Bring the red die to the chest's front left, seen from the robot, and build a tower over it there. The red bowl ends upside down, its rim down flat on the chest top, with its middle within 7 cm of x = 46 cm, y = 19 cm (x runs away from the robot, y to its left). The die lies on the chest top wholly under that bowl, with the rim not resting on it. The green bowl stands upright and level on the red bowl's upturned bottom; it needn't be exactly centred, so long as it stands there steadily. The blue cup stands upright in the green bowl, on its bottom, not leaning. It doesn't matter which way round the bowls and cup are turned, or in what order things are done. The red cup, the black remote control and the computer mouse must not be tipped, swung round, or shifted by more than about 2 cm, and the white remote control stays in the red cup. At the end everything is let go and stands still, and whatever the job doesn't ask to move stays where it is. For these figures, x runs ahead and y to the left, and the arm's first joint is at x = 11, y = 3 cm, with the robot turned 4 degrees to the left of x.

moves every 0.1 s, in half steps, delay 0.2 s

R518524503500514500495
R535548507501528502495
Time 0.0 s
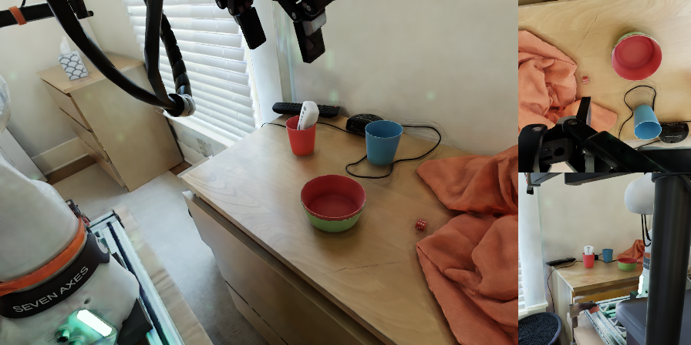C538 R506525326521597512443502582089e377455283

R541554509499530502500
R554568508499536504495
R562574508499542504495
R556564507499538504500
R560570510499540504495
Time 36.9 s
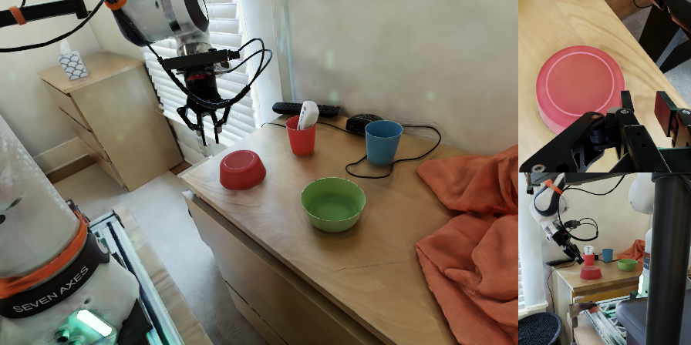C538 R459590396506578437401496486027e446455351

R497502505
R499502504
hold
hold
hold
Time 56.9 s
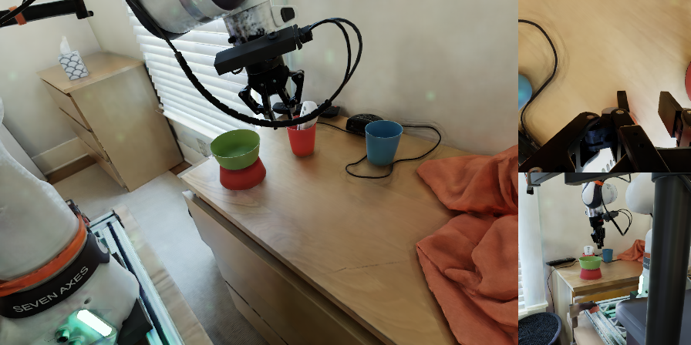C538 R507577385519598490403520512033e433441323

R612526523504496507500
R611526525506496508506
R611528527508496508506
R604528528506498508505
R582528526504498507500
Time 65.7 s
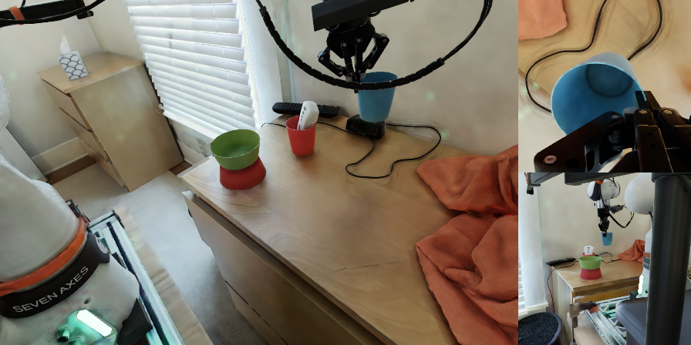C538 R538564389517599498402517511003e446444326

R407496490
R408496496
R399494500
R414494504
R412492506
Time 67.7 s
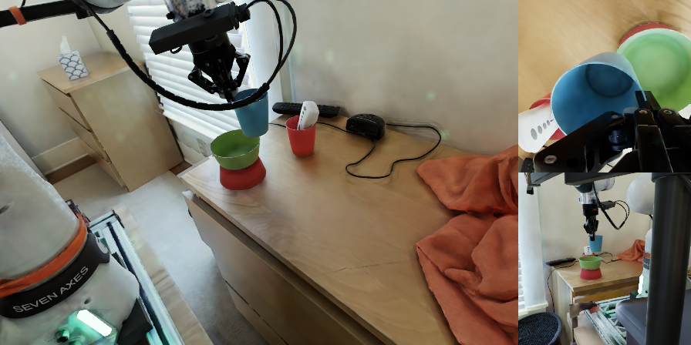C538 R476565389516599499402516510003e407439308

R445546512
R466550512
R480552513
R489550518
R492546521
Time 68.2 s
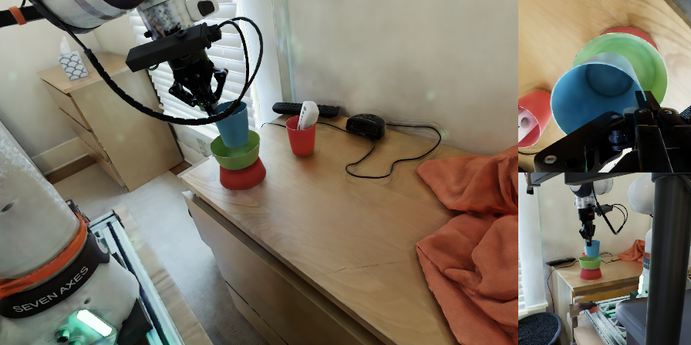C538 R467570389516599498402516510003e405440308

R499542520
R501534519
R504530518
R504526518
R504526518
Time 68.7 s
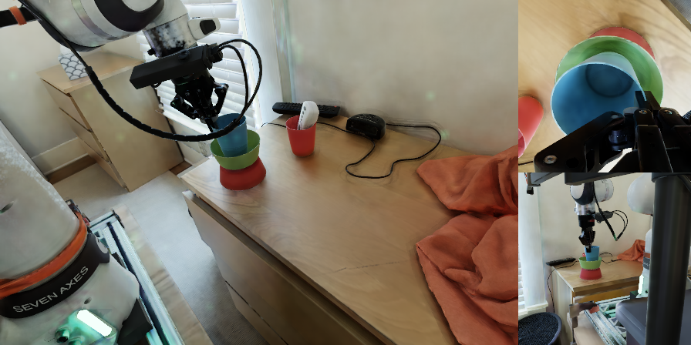C538 R466578389514599499402514511003e409439312

R502526517
R502522517
R502518517
R502512517
R504508518
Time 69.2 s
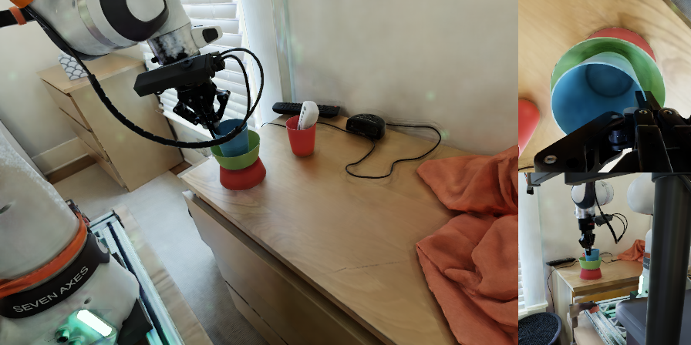C538 R466581390514599499402514511003e411439315

R502506515
R502506515
R502506515
R502504515
R503504513
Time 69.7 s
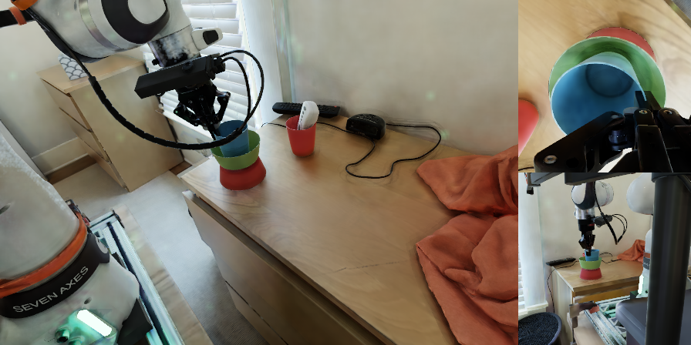C538 R466581390515599499402515511003e412439316

R502500509
R501498504
hold
hold
R499498496
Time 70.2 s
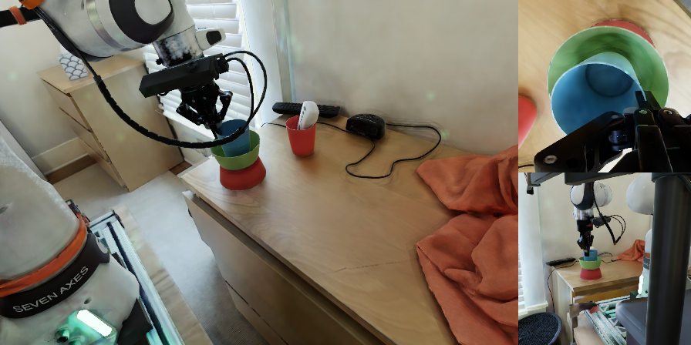C538 R466582392514599499402514511003e414439318

R499498496
R499498496
R499498496
R499498496
R499498496
R499498496
R499498496498500499530
R499498496498500499530
R499498496498500499528
R498498499500500500518
R500496500500500500508
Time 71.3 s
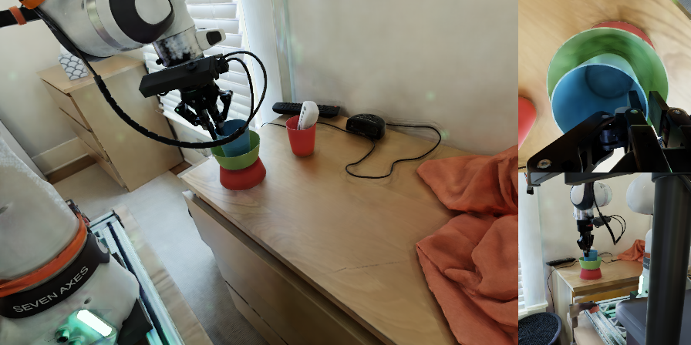C538 R466582392513599498401514510020e414439318

hold
hold
hold
hold
hold
hold
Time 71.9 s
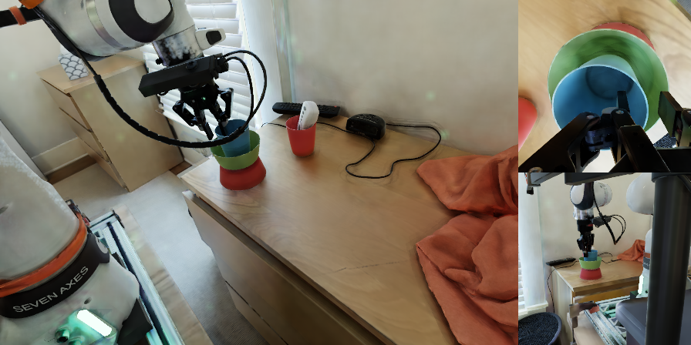C538 R466582391514599498402514510033e414439317

hold
R494464500
R489428501
R484392504
R482370506
R484400504
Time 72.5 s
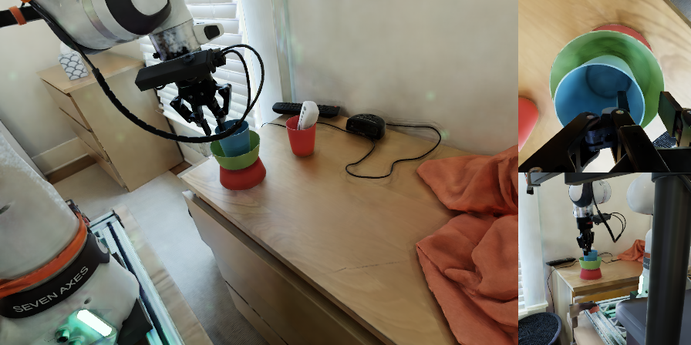C538 R465576391513599497402513511033e410439313

R490438499
R494478498
hold
R499510498
R498512499
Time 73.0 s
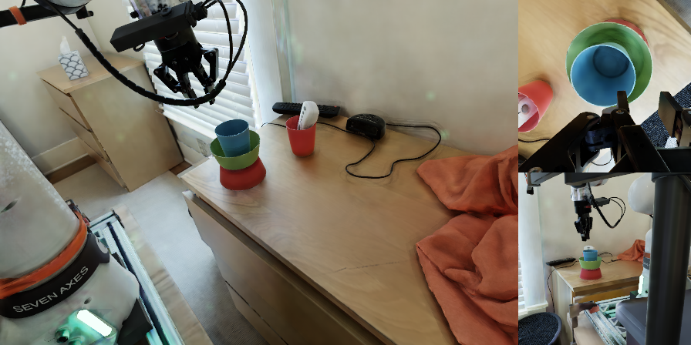C538 R464562392516599498402516511033e400441303

R498510499
R500508500
R499506502
R501504502
R503502503
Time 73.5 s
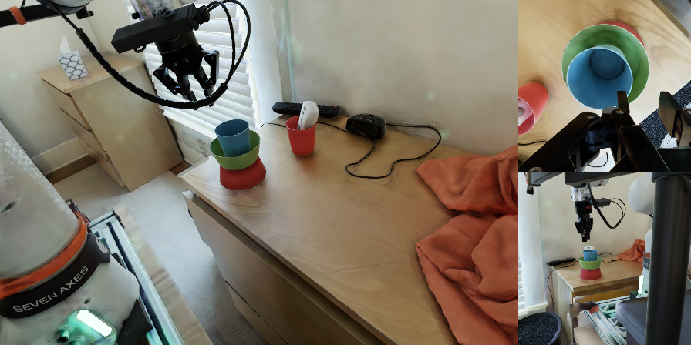C538 R463563392513599498401514510033e401441303

R503500503
R503498505
R503498503
R503500503
hold
hold
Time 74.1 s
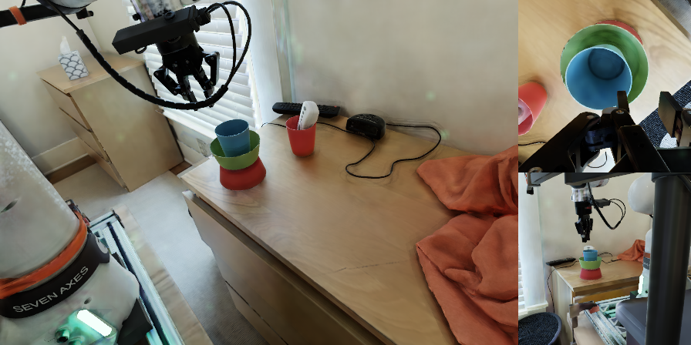C538 R463563392513599498401513510033e401440303

hold
hold
hold
hold
hold
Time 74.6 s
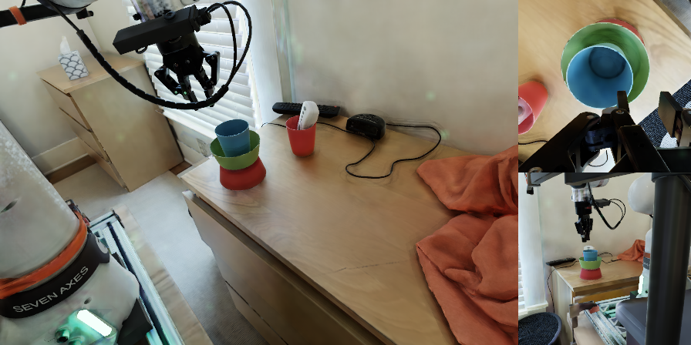C538 R463563392513599499401513511033e401440303

hold
hold
hold
hold
hold
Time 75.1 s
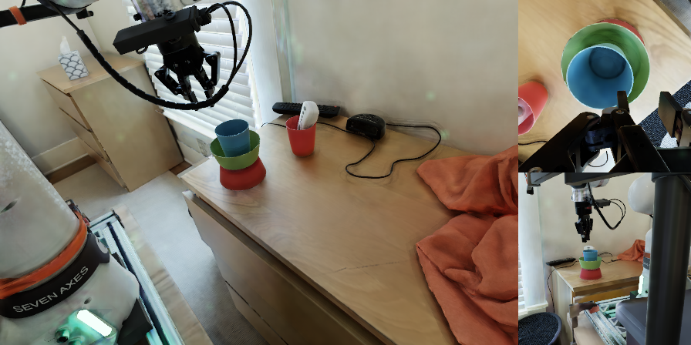C538 R463563392513599498401513511033e401440303

hold
hold
hold
hold
hold
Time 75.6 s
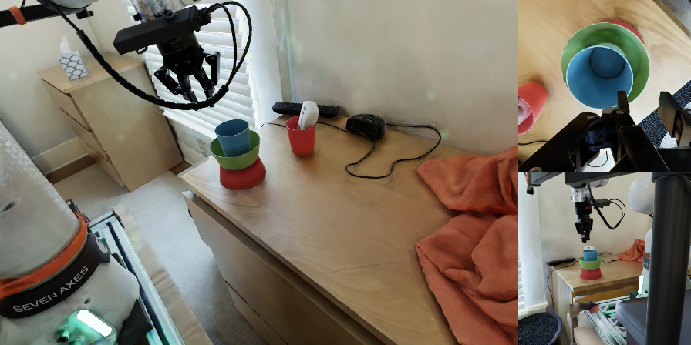C538 R463563392513599498401513510033e401440303

done
